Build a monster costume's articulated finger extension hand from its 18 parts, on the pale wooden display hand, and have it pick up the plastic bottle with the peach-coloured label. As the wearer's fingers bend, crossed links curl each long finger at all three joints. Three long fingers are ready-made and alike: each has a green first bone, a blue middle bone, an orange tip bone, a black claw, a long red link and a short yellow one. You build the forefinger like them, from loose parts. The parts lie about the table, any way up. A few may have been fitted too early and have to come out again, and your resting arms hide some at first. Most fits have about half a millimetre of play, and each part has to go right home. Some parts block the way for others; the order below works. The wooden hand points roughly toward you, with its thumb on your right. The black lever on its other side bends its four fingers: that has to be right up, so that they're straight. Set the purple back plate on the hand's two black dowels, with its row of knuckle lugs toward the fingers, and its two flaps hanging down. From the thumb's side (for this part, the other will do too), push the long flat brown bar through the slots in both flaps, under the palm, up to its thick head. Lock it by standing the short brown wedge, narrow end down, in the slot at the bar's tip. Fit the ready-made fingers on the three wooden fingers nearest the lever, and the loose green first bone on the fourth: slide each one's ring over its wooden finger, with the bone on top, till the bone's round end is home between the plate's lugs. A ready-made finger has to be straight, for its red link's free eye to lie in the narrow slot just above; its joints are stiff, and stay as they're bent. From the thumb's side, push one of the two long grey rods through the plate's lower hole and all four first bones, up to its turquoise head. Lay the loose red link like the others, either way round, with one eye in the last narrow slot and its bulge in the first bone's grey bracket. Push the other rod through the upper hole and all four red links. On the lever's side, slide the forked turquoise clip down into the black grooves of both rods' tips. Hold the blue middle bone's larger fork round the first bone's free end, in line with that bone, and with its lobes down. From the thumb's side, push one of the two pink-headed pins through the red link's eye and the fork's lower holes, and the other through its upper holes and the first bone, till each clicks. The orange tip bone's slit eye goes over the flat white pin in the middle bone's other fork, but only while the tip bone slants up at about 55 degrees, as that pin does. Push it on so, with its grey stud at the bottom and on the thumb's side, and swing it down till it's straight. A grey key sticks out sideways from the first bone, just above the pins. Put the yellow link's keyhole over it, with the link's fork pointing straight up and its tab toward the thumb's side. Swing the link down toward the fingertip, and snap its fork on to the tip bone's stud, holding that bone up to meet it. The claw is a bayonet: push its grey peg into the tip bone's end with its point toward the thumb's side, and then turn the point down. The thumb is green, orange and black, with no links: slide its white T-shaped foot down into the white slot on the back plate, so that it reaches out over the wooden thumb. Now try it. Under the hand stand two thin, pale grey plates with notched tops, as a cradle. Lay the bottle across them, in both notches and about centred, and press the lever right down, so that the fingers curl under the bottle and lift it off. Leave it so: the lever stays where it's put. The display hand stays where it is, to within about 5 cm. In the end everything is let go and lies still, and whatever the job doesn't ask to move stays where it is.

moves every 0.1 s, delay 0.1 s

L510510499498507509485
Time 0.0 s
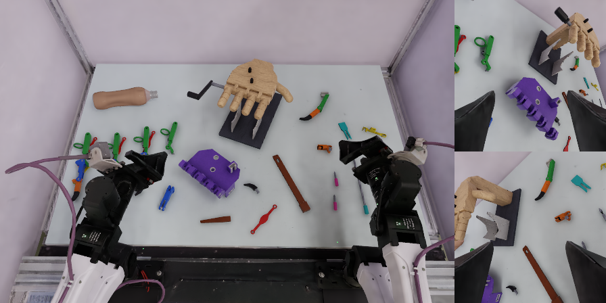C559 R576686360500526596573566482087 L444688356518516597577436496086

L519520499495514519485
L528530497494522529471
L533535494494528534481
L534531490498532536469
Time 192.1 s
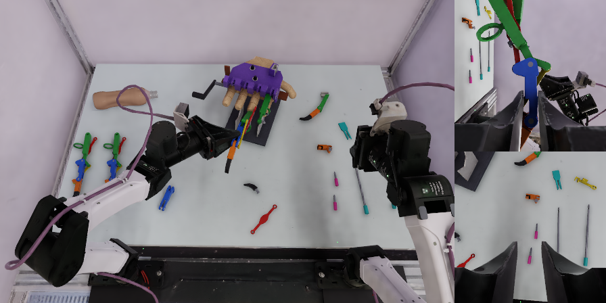C559 R572673354493557582600503506028 L500677366582513556508401512015

L501494515505499497490
L498501513504498498490
L497507513503497499490
L496512512502497499490
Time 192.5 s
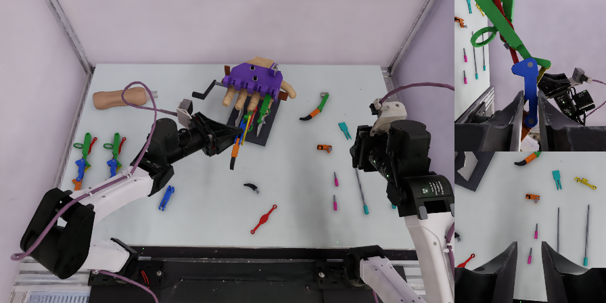C559 R572673354493557582600503506028 L501676367584509553505401509015

L496517511501496500490
L495521511500496501490
L495518510501496501490
L495507509503496499490
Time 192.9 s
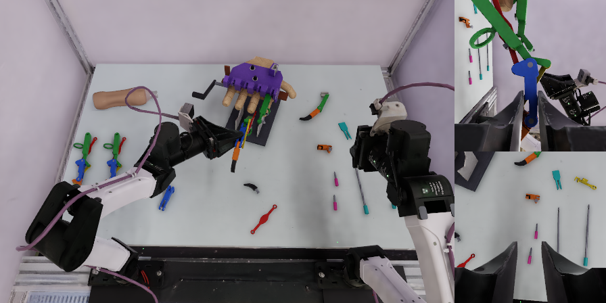C559 R572673354493557582600503506028 L502681368584511553506401511014

L495503509504497499490
L496502508504498499490
L496504508503498499490
L496506507503498499490
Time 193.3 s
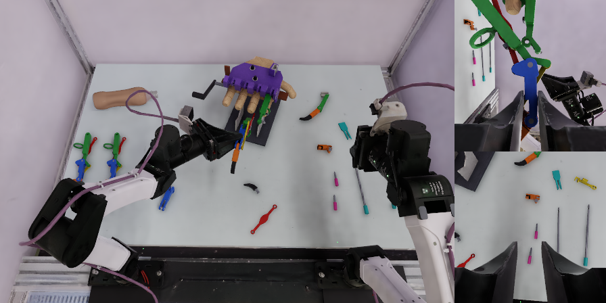C559 R572673354493557582600503506028 L501684368583510554505401511014

L496506506503498499490
L496505506503498499490
L496502506503498499490
L497499507503498499490
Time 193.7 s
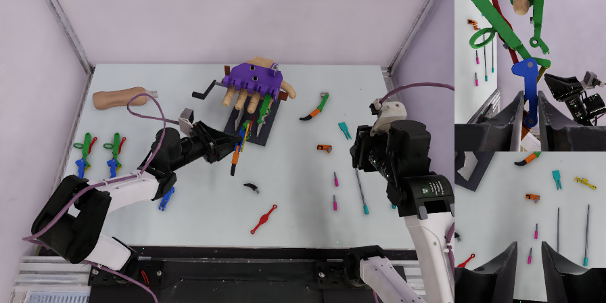C559 R572673354493557582600503506028 L501686368583511554506401511014

L497498507503498499490
L497498507503498499490
L497499507503498499490
L497499507502498500490
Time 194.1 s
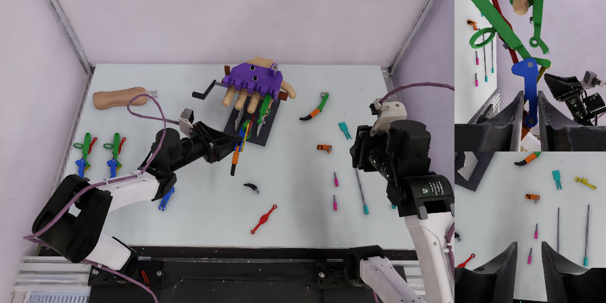C559 R572673354493557582600503506028 L501686368583510555505401510014

L497499506
L497499504
L499498502
L500498501
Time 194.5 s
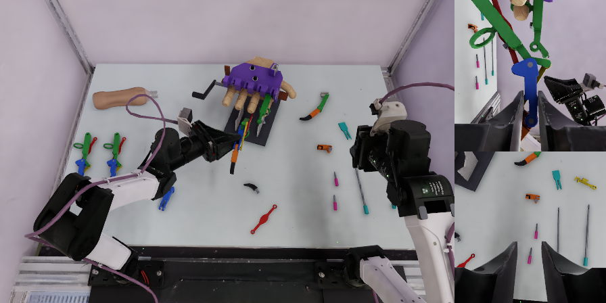C559 R572673354493557582600503506028 L500687370582509556505401510014

hold
hold
hold
hold
hold
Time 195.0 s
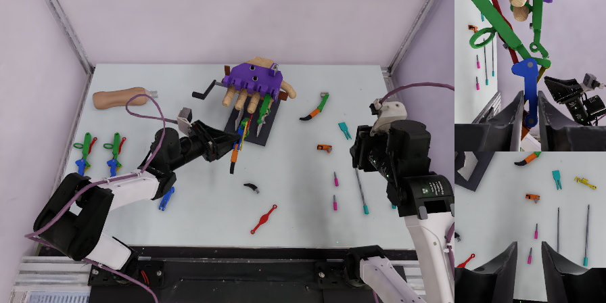C559 R572673354493557582600503506028 L500687370582509556505401509014

hold
hold
hold
hold
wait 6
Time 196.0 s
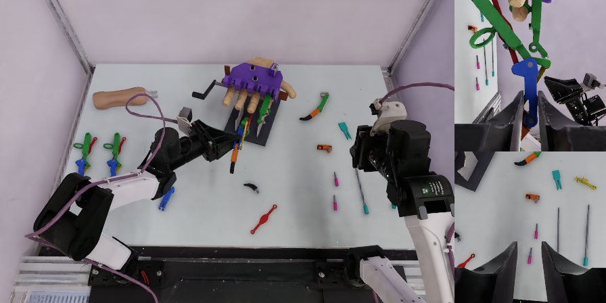C559 R572673354493557582600503506028 L500686370582509556505400509014

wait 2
L497501491
L494501483
L491501475
L490503469
L489511472500500502490
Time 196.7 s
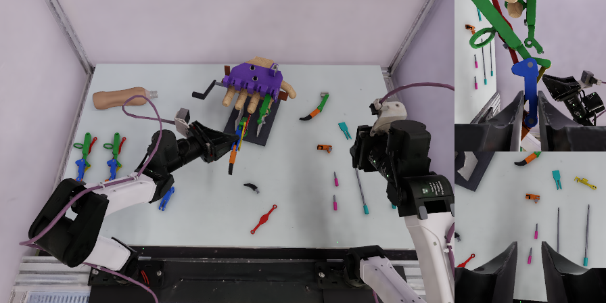C559 R572673354493557582600503506028 L498684367582507557504400507014

L489520476500499505490
L484533495504495514490
L478540511509491523490
L467545525514489532490
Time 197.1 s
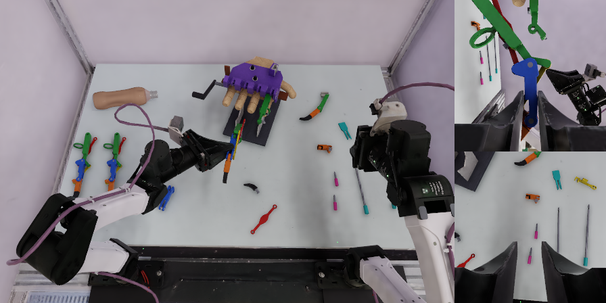C559 R572673354493557582600503506028 L495687363580509559509400503014

L457552534517486540490
L449554535517488545490
L447553533516490548490
L442553529514494551490
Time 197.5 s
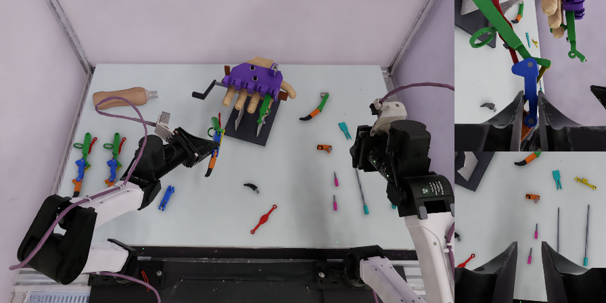C559 R572673354493557582600503506028 L483698373566523572542410490014

L439555525511496553490
L434555518507499554490
L431553513504501555490
L428549506501504555490
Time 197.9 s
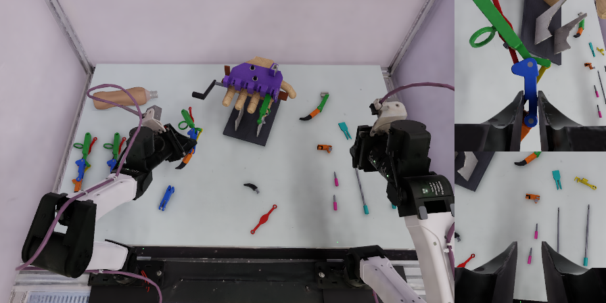C559 R572673354493557582600503506028 L464711383545539580579440484014

L427546501498507555490
L434543495495509549490
L442540491493510543490
L461538489493509531490
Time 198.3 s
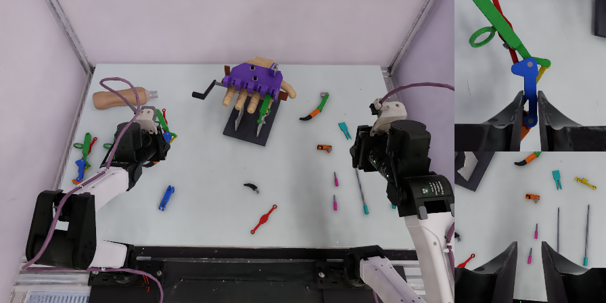C559 R572673354493557582600503506028 L443721386524554580597484481014

L477536490494507521490
L490534492496505512490
L495534493497503506490
L497526493498501503490
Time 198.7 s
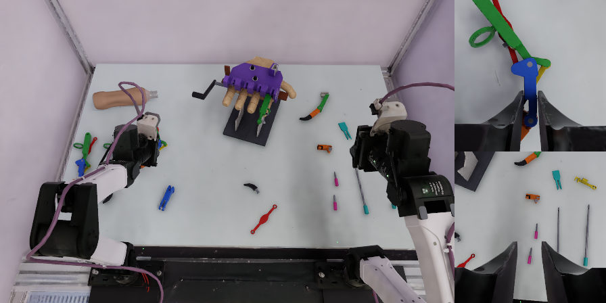C559 R572673354493557582600503506028 L436729385517562577597504475014

L498518494
L499509495
L499507495
L499509493
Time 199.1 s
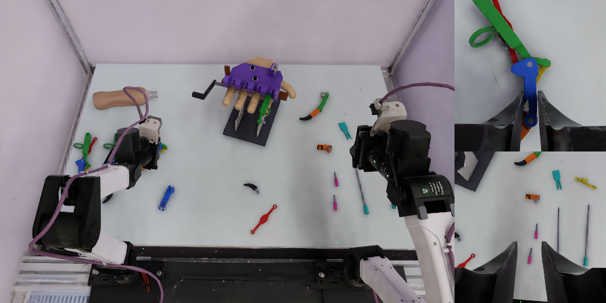C559 R572673354493557582600503506028 L435732385517562576596506474014

L499510492
L500510493
L500507495
L500503498
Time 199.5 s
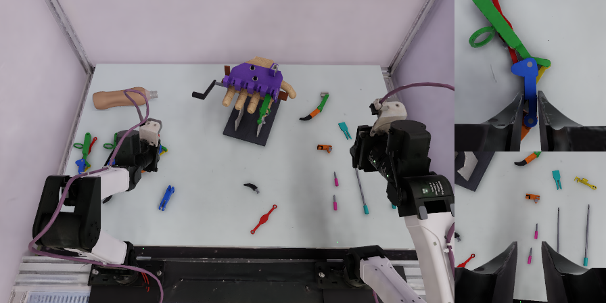C559 R572673354493557582600503506028 L435734383516563576596506474014

hold
L500501500500500500520
L500500500500500500520
L500501499500500500518
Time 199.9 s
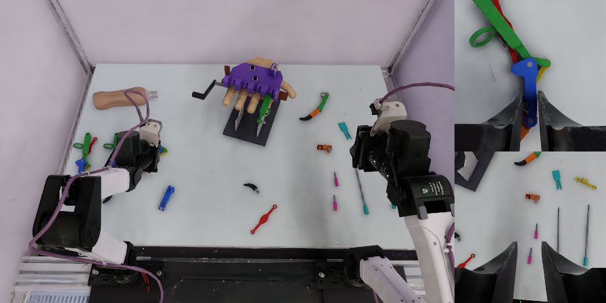C559 R572673354493557582600503506028 L435734383516563576597506474023

L500502498
L500502498
L500502499
hold
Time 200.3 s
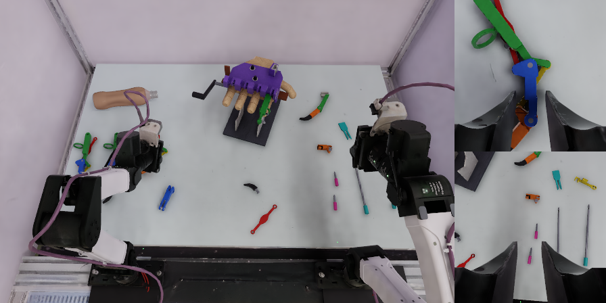C559 R572673354493557582600503506028 L435734383516563576597506475033

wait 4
L500494499499500500516
L500487499499500500516
L502484505505498499518
L504478513512495498508
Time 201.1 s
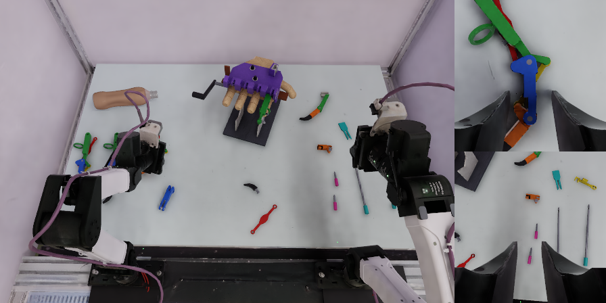C559 R572673354493557582600503506028 L435735382516564575597506474049

L506477523521492497515
L509479528526489495510
L510484528527488495507
L508487529526488494500
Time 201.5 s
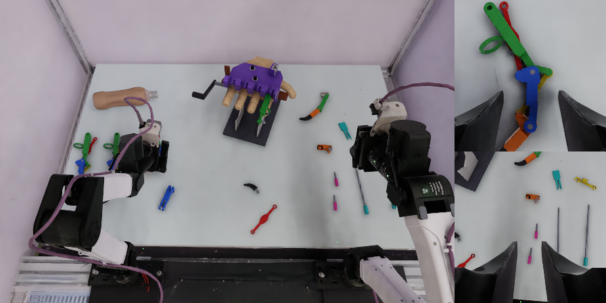C559 R572673354493557582600503506028 L436734386512554583598508481065

L504487525521491495500
L502486520517493495500
L501491512511496496500
L503496508508498497500
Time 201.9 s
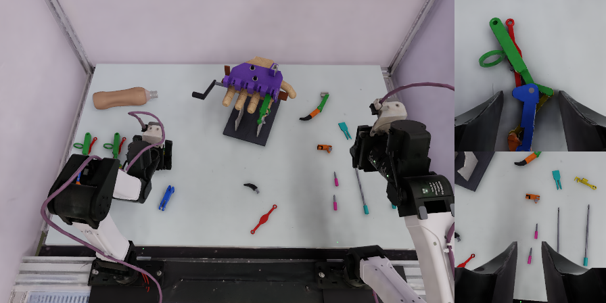C559 R572673354493557582600503506028 L437735391506542591599508490065

L504496506506499497500
L504496504505500498500
L504496501503500498500
L504496501
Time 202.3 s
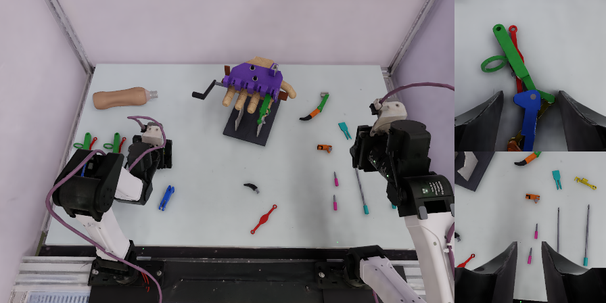C559 R572673354493557582600503506028 L437735392505537593599508491065

L504496501
L504496501
L504497501
L503497501
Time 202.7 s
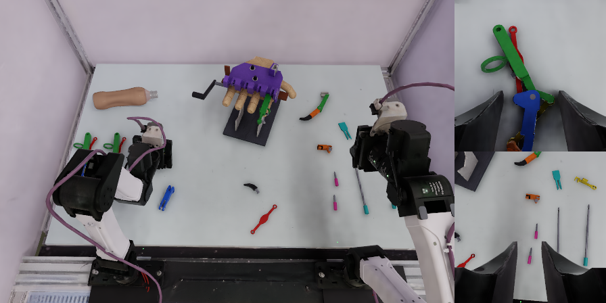C559 R572673354493557582600503506028 L437735392506537593599507491065

L502498500
hold
hold
hold
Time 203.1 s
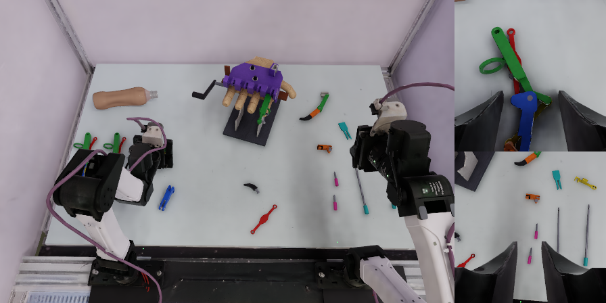C559 R572673354493557582600503506028 L438735392506536593599506491065

hold
L500500500500500500460
L500500500500500500460
L500500500500500500460
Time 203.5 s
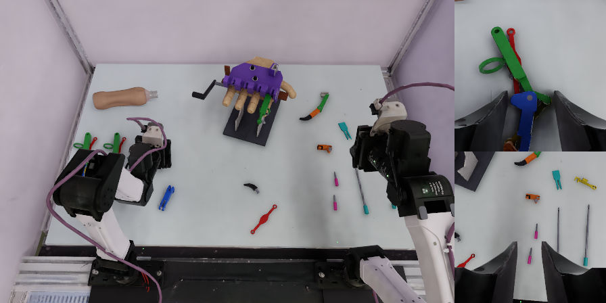C559 R572673354493557582600503506028 L438735392506536593599506491050

L500500500500500500460
L500500501500500500460
L500500501500500500460
hold
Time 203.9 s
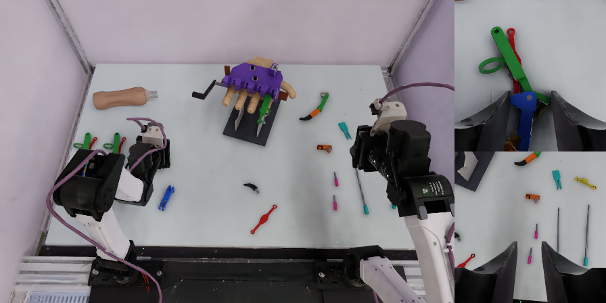C559 R572673354493557582600503506028 L438735392506536593599506491047

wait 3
L500488500
L500477500
L500469500
L500463501
L500473503
L500487502
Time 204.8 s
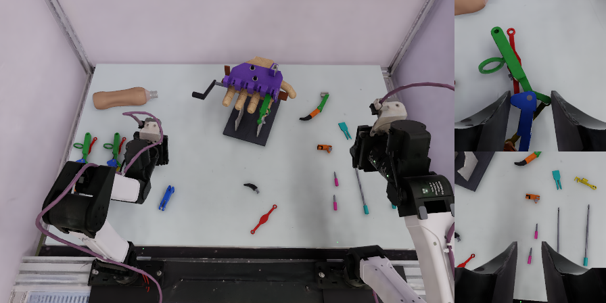C559 R572673354493557582600503506028 L438726392506534594599506491047

hold
hold
L500495502
L500493503
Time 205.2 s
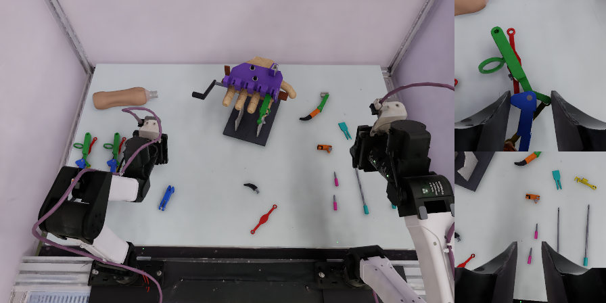C559 R572673354493557582600503506028 L437726391506537593599506491047

L501492504
L501492504
L500493503
L500496501
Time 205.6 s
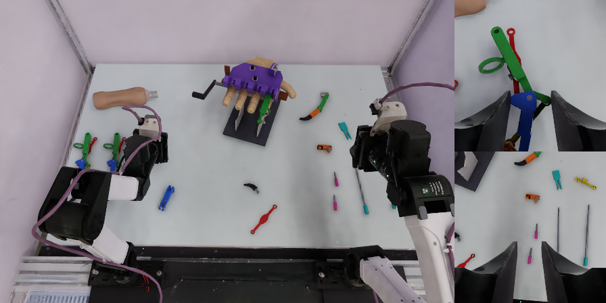C559 R572673354493557582600503506028 L438725392506537593599506491047

hold
hold
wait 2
L510490495501500493490
L520480491503501486490
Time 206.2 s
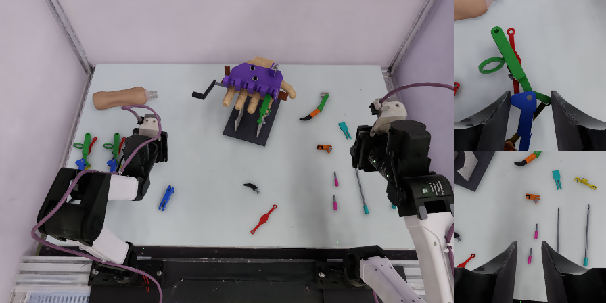C559 R572673354493557582600503506028 L438724392506536593599506491047

L535464481504503474490
L544456473504504465490
L547458462500506459490
L549465454496508456490
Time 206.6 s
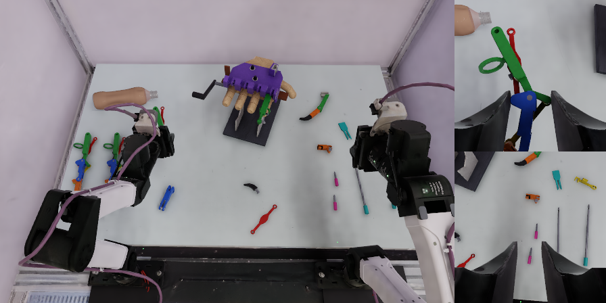C559 R572673354493557582600503506028 L447708389515523596598484489047

L548473449492511454490
L546477446489513453490
L545478447486516453490
L544477450484517453490
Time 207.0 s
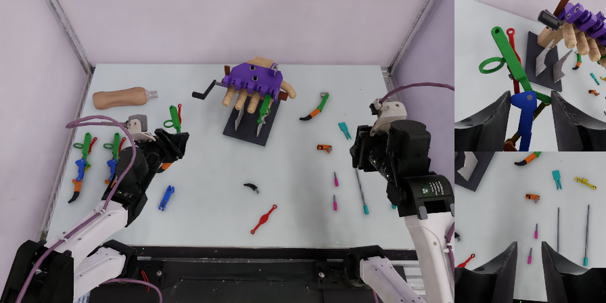C559 R572673354493557582600503506028 L461691375533508594579443477047

L547475460481519453490
L549476469479521454490
L556481493479521459490
L563477513482520462490
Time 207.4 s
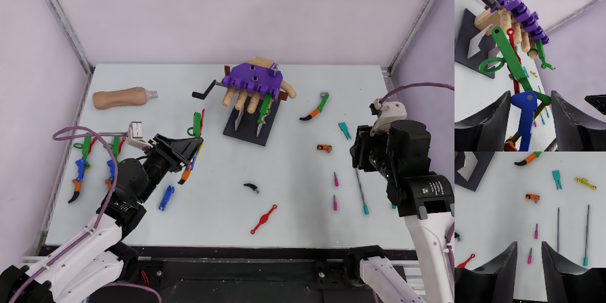C559 R572673354493557582600503506028 L475679363551500586541412475047

L566474528488517466490
L565479533491515469490
L548482527497511475490
L535477523502508479490
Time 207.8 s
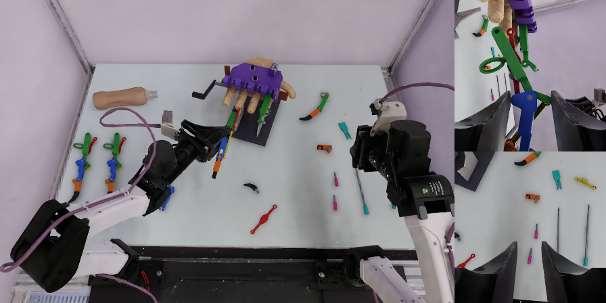C559 R572673354493557582600503506028 L495681372563503577514401492047

L522480521504505485490
L516487521504504490490
L510492514504503494490
L506496507503503496490
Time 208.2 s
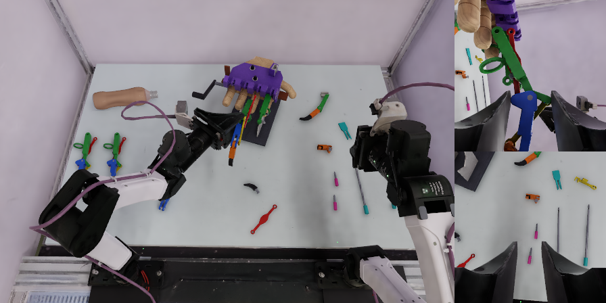C559 R572673354493557582600503506028 L502677379566494575500400492047

L502498503503502498490
L500498502503501498490
L500500503
L500501503
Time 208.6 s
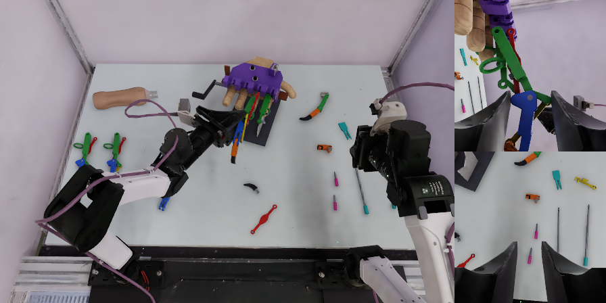C559 R572673354493557582600503506028 L503676379567491574498401490047

L500502503
L500501502
hold
hold
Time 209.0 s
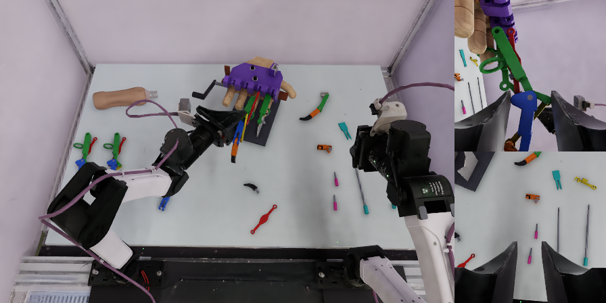C559 R572673354493557582600503506028 L503677380567490574497401489047

hold
hold
hold
hold
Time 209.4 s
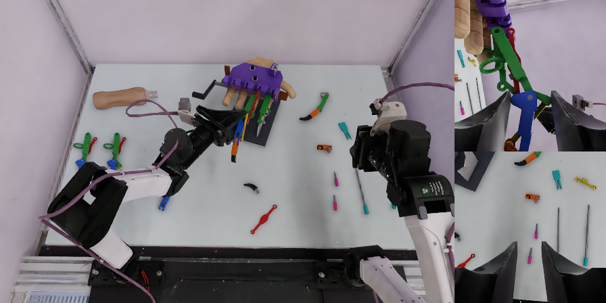C559 R572673354493557582600503506028 L503676380567489573497401488047

hold
L500505500499500501490
L499507500499500502490
L499510500
L499512499499500503490
L499514499498500504490
L499515498499500504490
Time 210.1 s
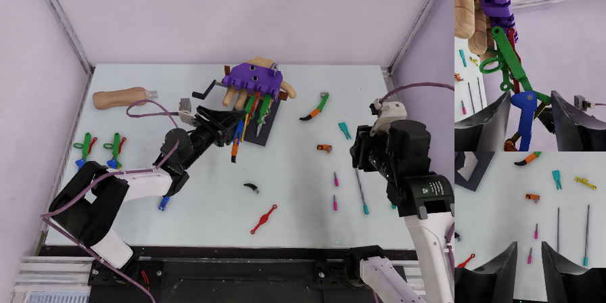C559 R572673354493557582600503506028 L504677380567490573497401489047

L498516498499500504490
L498518497499500504490
L497519496499500503490
L497519495499500503490
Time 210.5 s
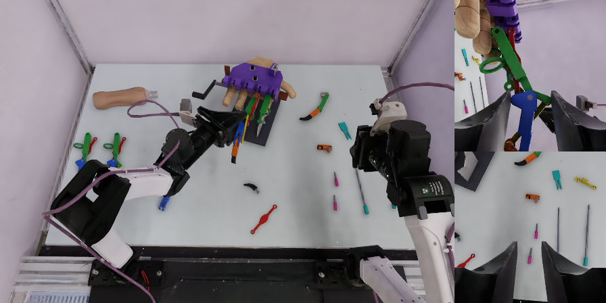C559 R572673354493557582600503506028 L504679381567491573498401490047

L496520495499500503490
L497521494499500503490
L497523494498500504490
L497525494497500504490
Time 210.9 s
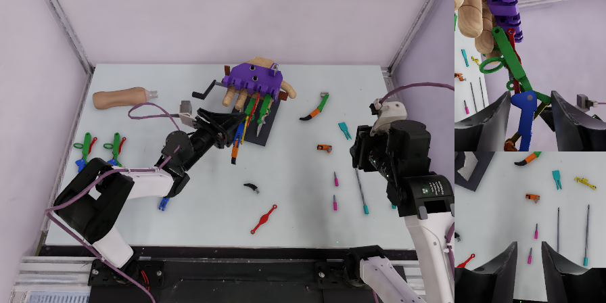C559 R572673354493557582600503506028 L504680380567489573497401488047

L497524495497500505490
L497523495496500505490
L497523496496500505490
L498523496496500505490
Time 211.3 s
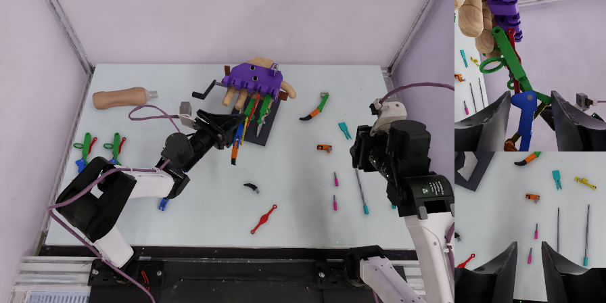C559 R572673354493557582600503506028 L503680380567488573496401487047

L498523496496500505490
L498523496496500505490
L498522496495500505490
L499518498496500505490
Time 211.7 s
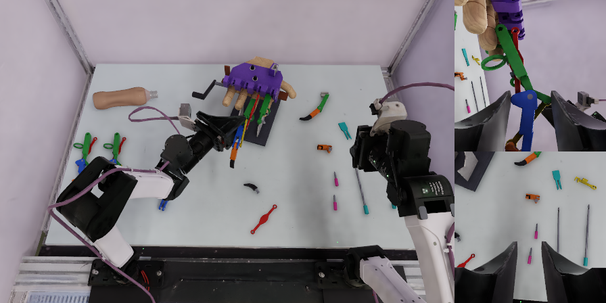C559 R572673354493557582600503506028 L503682379568489573497401487046

L499513501497499504490
L500508502498499502490
L500501502
L499494501501499499460
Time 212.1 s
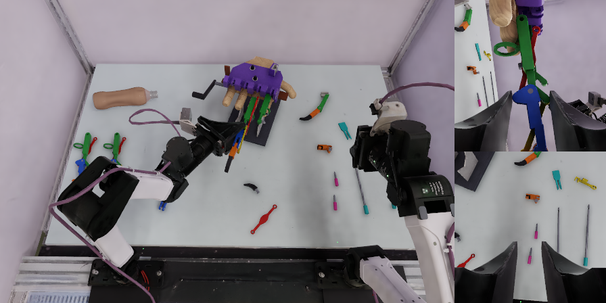C559 R572673354493557582600503506028 L503687378568495573502400492043

L499494501501499499460
L500494500501500499460
L500494500
L500494500
L500494500
L500495500
L500495500
L500495501
L500495500
L500495500
L500495501
